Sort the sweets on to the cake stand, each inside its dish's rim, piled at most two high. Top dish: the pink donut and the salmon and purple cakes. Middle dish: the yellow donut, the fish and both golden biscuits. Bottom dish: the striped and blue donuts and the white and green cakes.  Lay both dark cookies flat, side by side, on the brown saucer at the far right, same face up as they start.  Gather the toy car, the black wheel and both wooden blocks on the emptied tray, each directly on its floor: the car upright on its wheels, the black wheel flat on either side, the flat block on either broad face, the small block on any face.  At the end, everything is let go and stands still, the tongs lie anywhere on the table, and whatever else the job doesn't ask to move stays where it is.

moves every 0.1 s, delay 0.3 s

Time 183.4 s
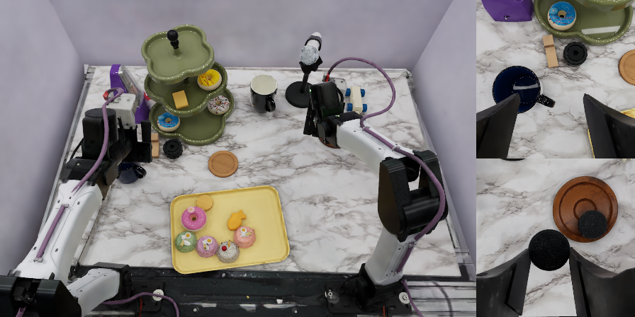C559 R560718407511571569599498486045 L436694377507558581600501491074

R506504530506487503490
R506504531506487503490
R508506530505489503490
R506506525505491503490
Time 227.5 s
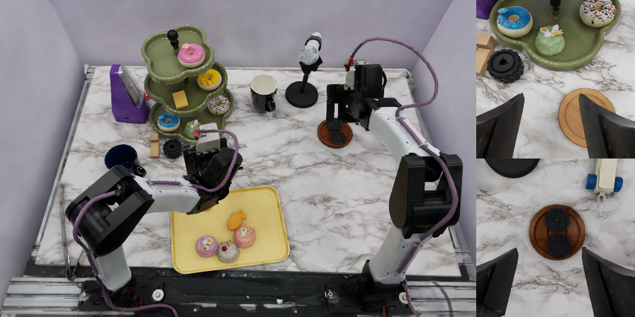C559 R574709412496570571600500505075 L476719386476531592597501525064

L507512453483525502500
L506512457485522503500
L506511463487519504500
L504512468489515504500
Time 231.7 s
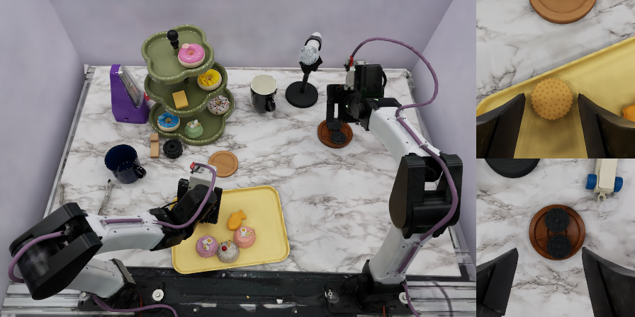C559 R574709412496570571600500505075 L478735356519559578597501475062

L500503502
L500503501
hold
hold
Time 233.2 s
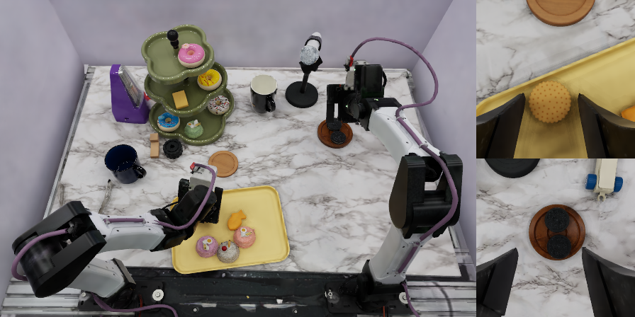C559 R574709412496570571600500505075 L478735357520558579597500475057

L499500500499500500460
L499500500500500500460
hold
hold
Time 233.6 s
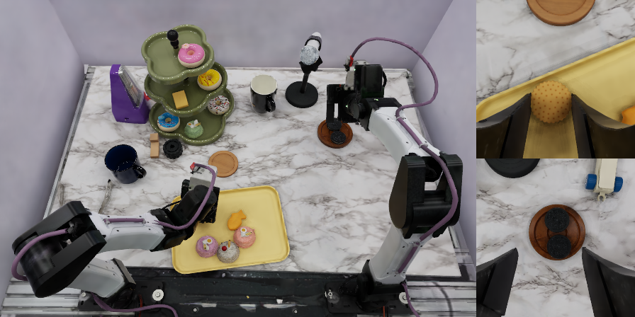C559 R574709412496570571600500505075 L478735357520558579597500475045

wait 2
L500495500
L499490500
L499482500
L501474501
L504459506503498498490
L505449510505496497490
L502442521509492497490
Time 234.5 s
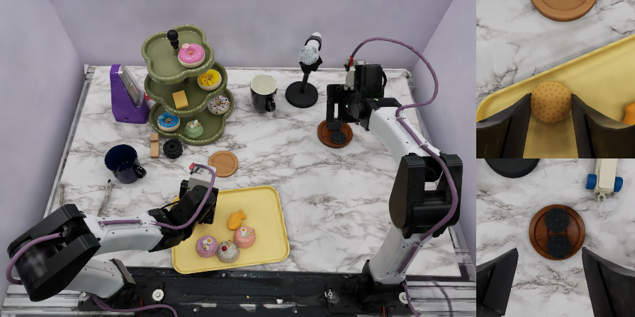C559 R574709412496570571600500505075 L477734356519560578597502475045

L496440532512488497490
L492443544516484498490
L489445552519482499490
L490449559521481499490
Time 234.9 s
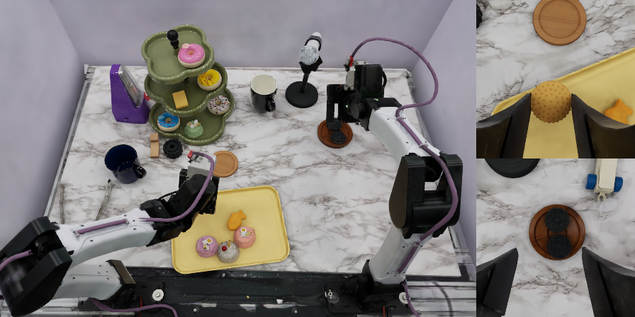C559 R574709412496570571600500505075 L479720359520555581597500477045

L492450563523481499490
L495451562524482498490
L496450558524484497490
L497451554523486496490
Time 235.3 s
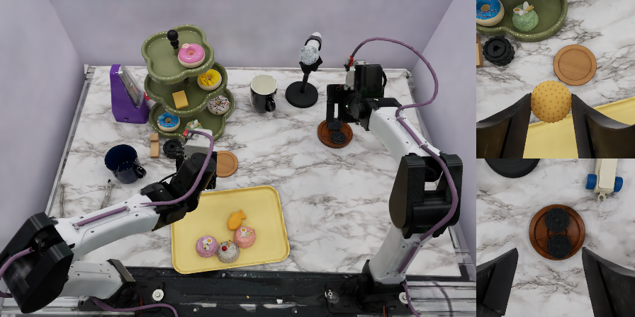C559 R574709412496570571600500505075 L476708373506544589600503491045

L498459539519490495490
L498462536517491495490
L499466532515492496490
L499467534514492496490
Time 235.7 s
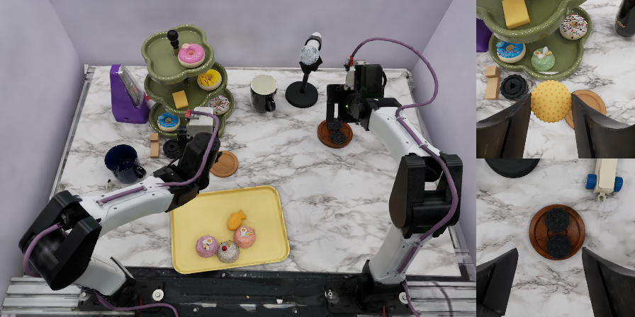C559 R574709412496570571600500505075 L475700388493530595600506505045

L499470531513493496490
L499475522511495496490
L500476519510496496490
L500478518509496496490
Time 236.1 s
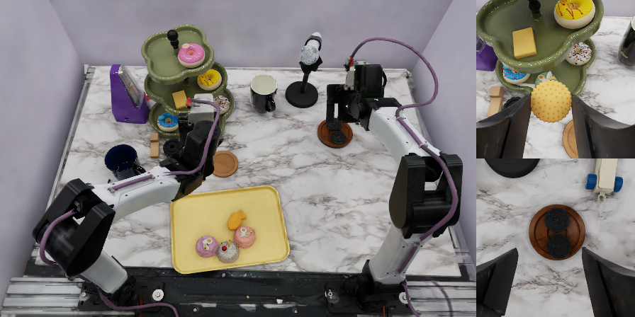C559 R574709412496570571600500505075 L474695397487521597599505512045

L501479518509496496490
L500481517509496496490
L500482516508497496490
L500481516508497496490
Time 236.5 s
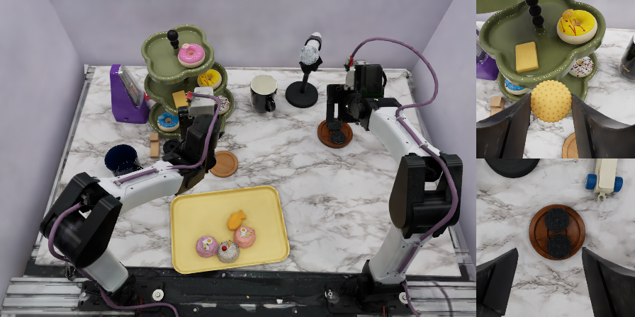C559 R574709412496570571600500505075 L474693401485517597599505515045

L500480515508497496490
L501481512508498496490
L502483509507498496490
L501485507506498496490
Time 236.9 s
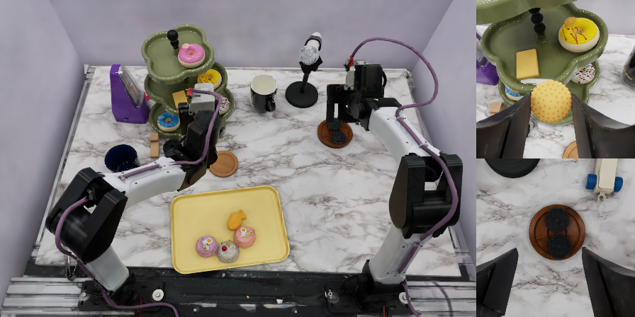C559 R574709412496570571600500505075 L473692404483515597598505517045

L501485507506498496490
L501486507506498496490
L502486507506498496490
L501487506505499496490
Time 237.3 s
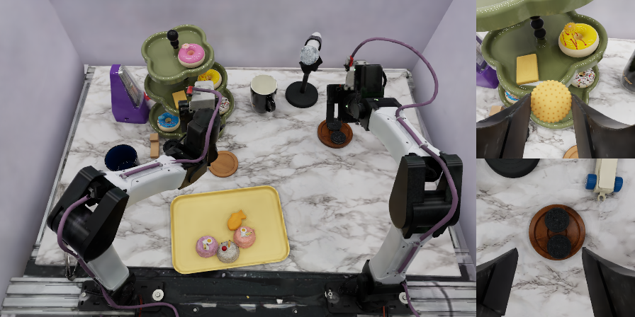C559 R574709412496570571600500505075 L473691405482514597598505517045

L501491503504499497490
L500495501
hold
hold
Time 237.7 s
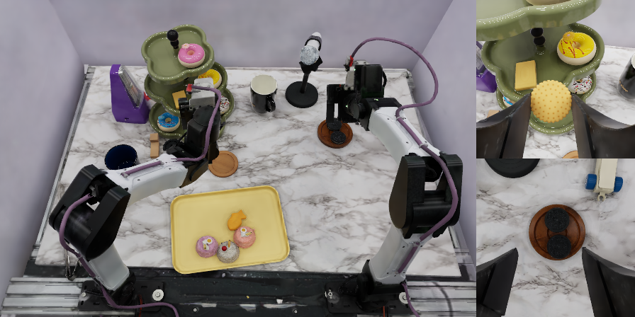C559 R574709412496570571600500505075 L474689406482511598598502518045

hold
hold
hold
hold
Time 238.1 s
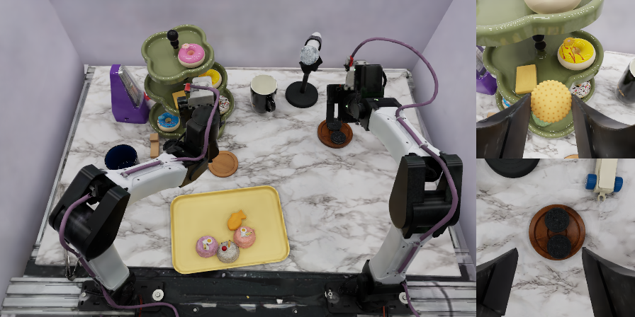C559 R574709412496570571600500505075 L474688407481509598598500519045

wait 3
L497504510
L495507519
L494509528
L495508531
L500504522
L502500519501503500490
L503498517502503500490
L502498518502503500490
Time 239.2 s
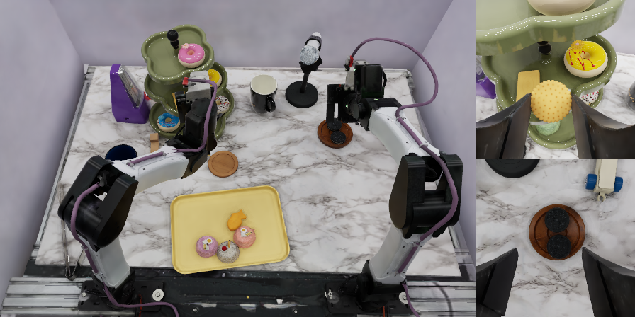C559 R574709412496570571600500505075 L470691414478511597598501522045

L500502516
L500504512
L502503510
L503500508
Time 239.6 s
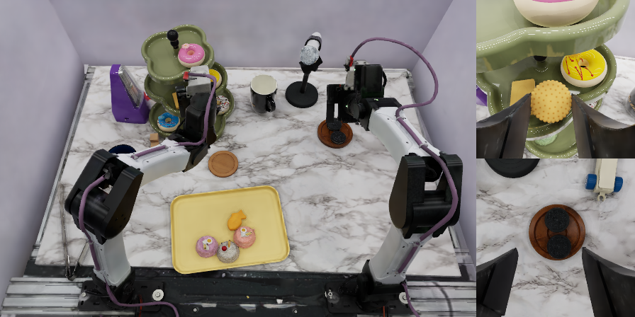C559 R574709412496570571600500505075 L470692419479511597598501521045

L503500507
L502502507
L502502506
L502503506
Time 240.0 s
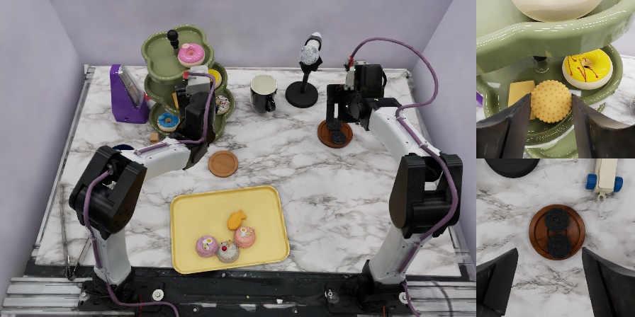C559 R574709412496570571600500505075 L470694421479511597598502521045

L502501504
L502498503
L502498503
L502498503
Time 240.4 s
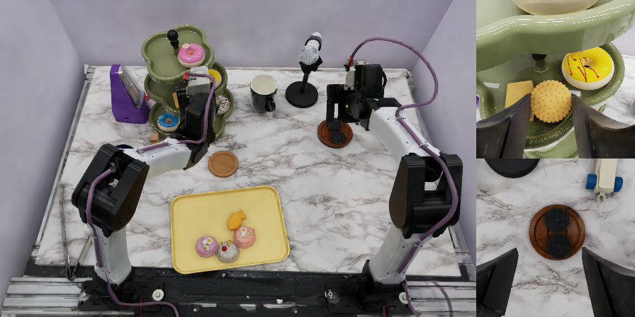C559 R574709412496570571600500505075 L470696422479511597598501521045

L501498503
L501499502
L501499502
hold
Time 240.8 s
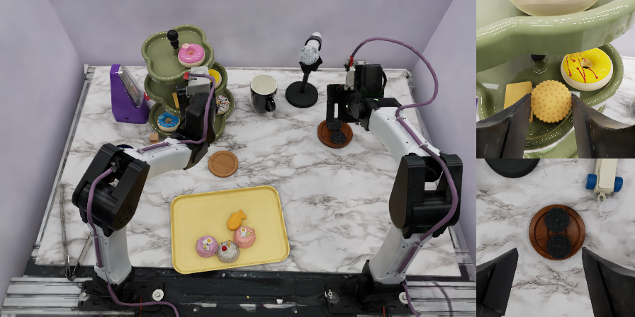C559 R574709412496570571600500505075 L470696422480510597598501520045

hold
hold
L500499500500500500514
L500499500500500499512
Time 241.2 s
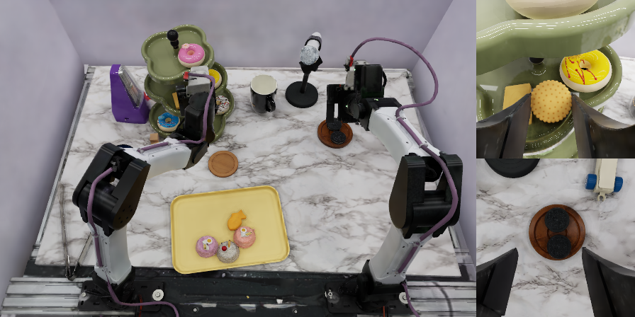C559 R574709412496570571600500505075 L470696423481510598598501519045

L500499500500500499511
hold
hold
hold
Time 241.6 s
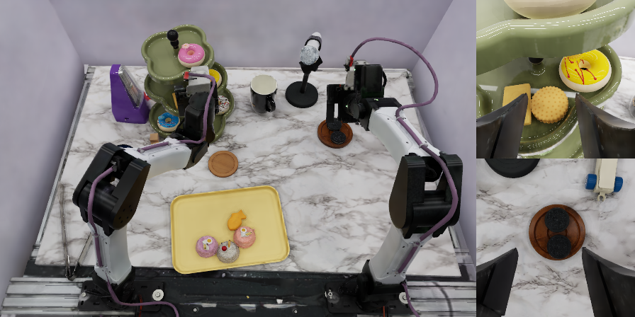C559 R574709412496570571600500505075 L470696423481510598598501519057

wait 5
L501494494
L502487488
L505483474
L506478462
L507482464
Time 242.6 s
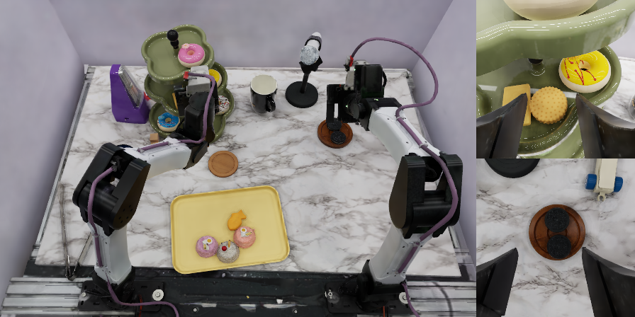C559 R574709412496570571600500505075 L470696423481510598598501519057

L507489459498502501500
L504498457495504502500
L502504449492505503500
L503502445491509502500
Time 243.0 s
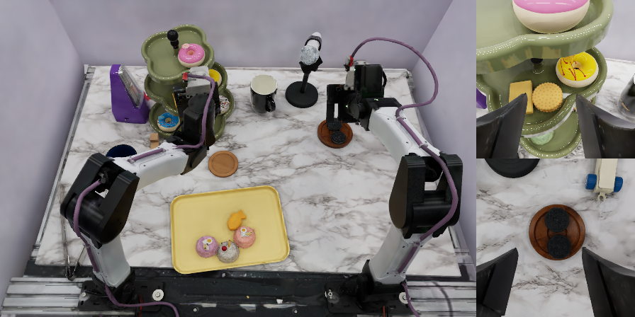C559 R574709412496570571600500505075 L473686415483507598599497517057

L503500445491513501500
L502507449490514502500
L503515449488517503504
L506521448486520504505
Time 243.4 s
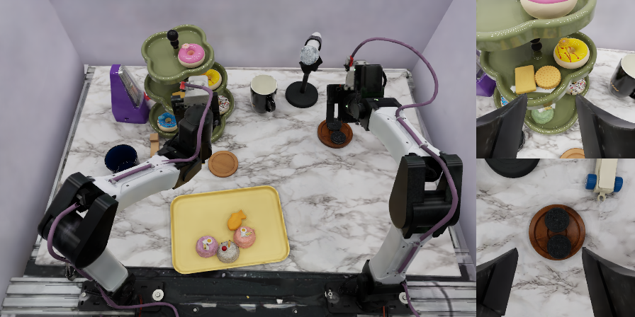C559 R574709412496570571600500505075 L473683401491511599600498510057

L507525455486518505500
L507526453486520506500
L508527452486522506500
L507530459486519507500
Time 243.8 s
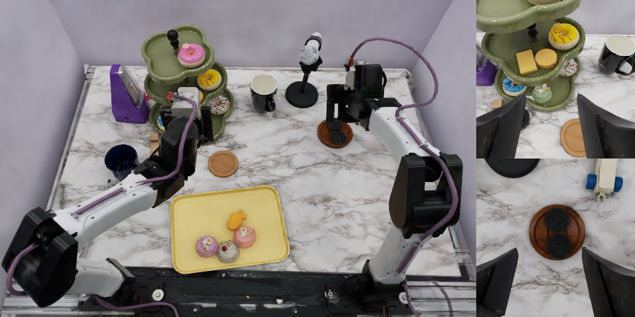C559 R574709412496570571600500505075 L472681390503516599600498497060

L507530456486520507506
L508531454486522508506
L507533461487518508505
L507533457488520509500
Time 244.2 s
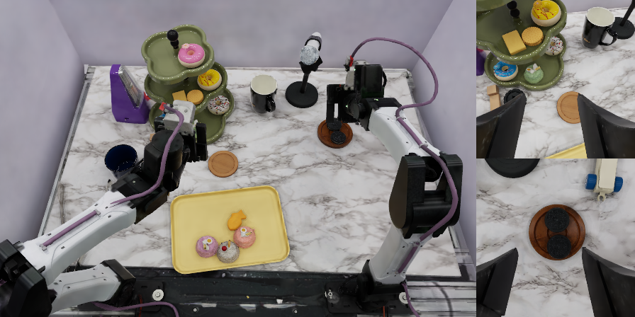C559 R574709412496570571600500505075 L473682378519524595598498481061

L507534455487523510500
L508541449486526512507
L507542445486528512506
L506537459489521511505
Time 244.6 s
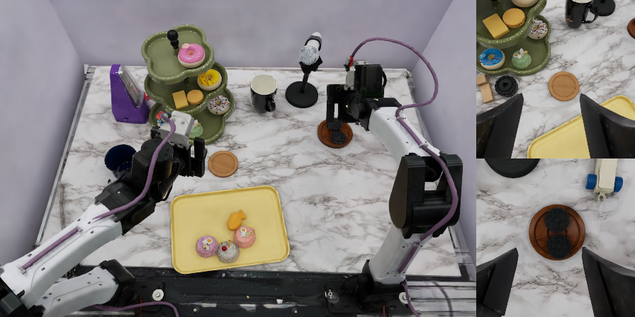C559 R574709412496570571600500505075 L474685367535532588593497464066

L507540459489522512500
L508542458489523512500
L506538464491520511500
L506541461491521511500
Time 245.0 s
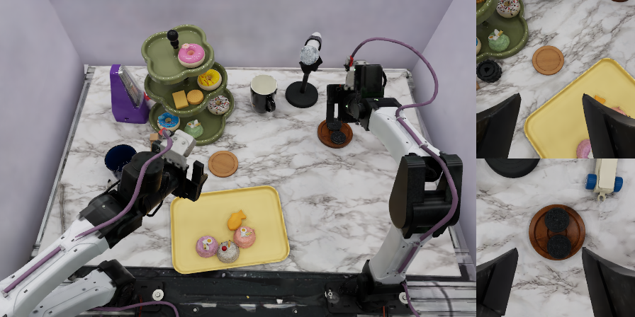C559 R574709412496570571600500505075 L475690355549541577584498447072

L507540460492522511500
L507538464492519510500
L507542463492520511500
L507544463493520511500
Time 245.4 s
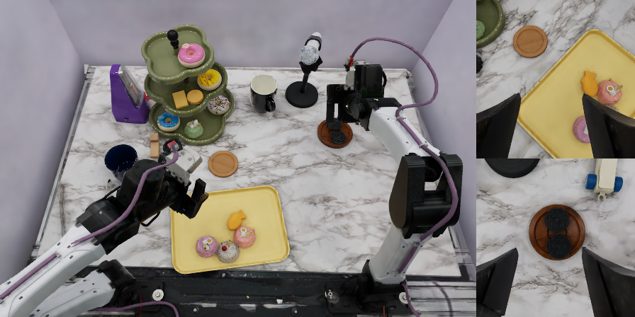C559 R574709412496570571600500505075 L477696348557548566576499435072

L506543465494519510500
L506543467494518510500
L505539472496516509500
L505536475497515508500
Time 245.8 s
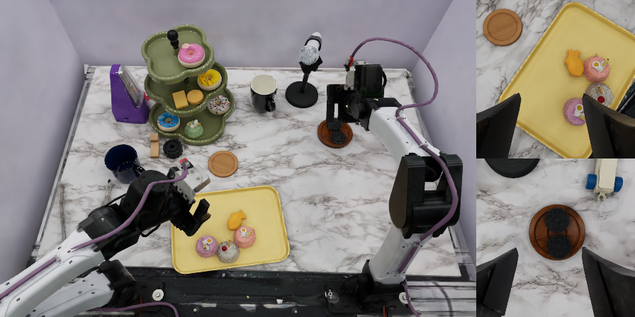C559 R574709412496570571600500505075 L479704338564555553564499423072

L505534478497513507500
L504526484498510505500
L505522488499509504500
L505519490500508503500
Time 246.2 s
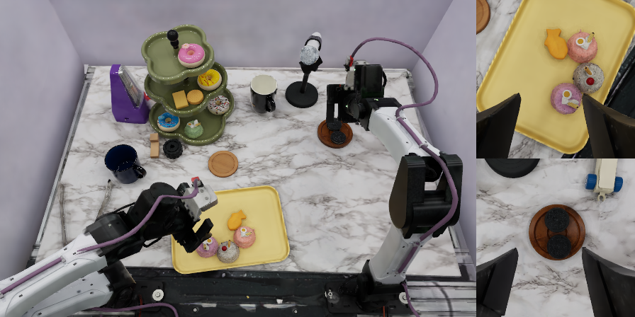C559 R574709412496570571600500505075 L480712331567562542553499416072

L504519490501508503500
L504519490501507503500
L503519490500507503500
L503518491500507503500
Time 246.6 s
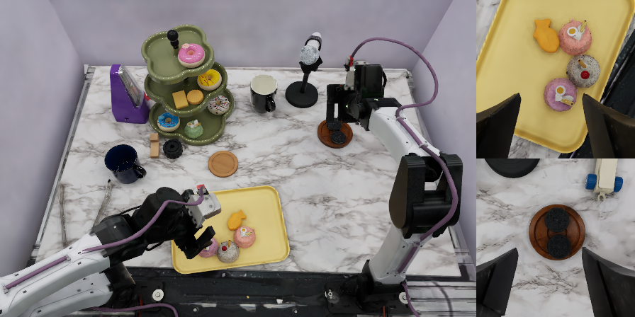C559 R574709412496570571600500505075 L481716328567564537549499413072

L503518492500506503500
L502516492501506503500
L502513493501505502500
L501511495501504502500
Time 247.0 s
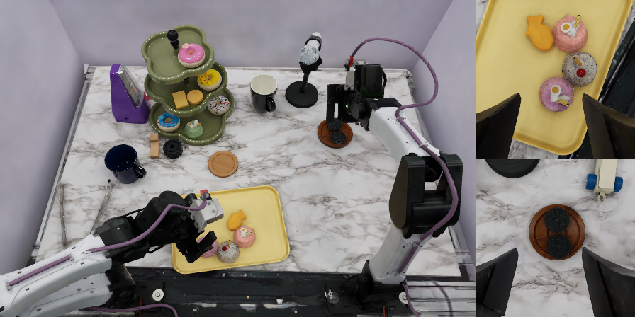C559 R574709412496570571600500505075 L482719327567565535547499411072

L500510496501504502500
L500511496501504502500
L499511496501504502500
L499510496500503502500
